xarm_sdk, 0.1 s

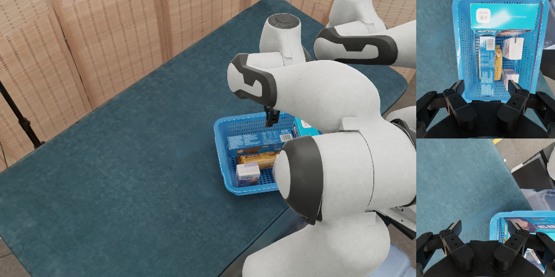R 333 -285 201, 0 0 -100, -83 56 0, 85. L 364 -46 235, 1 0 -100, -82 57 0, 79. Camera -54 565 1174, 41 -38 -83, -68 -73 0
right.set_servo_cartesian([333.0, -285.4, 201.1, -179.9, -0.1, -124.1])
right.set_gripper_position(850)
left.set_servo_cartesian([364.0, -45.5, 234.5, -179.8, 0.4, -124.5])
left.set_gripper_position(791)

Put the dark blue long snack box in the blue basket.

left.set_servo_cartesian([362.1, -44.8, 241.1, -180.2, 0.3, -124.4])
left.set_gripper_position(850)
